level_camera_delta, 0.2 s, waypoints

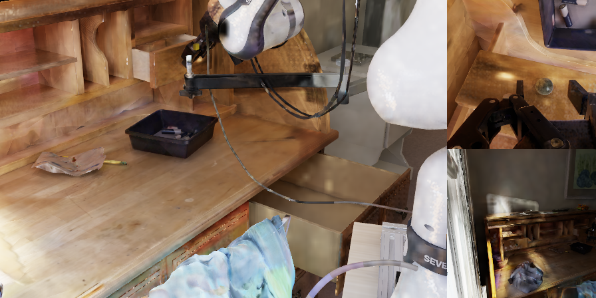R -67 329 1266, -43 70 58, -59 27 -76, 54. Camera 715, 0 40 91, 100 0 0

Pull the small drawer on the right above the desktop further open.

R495513506499499497499
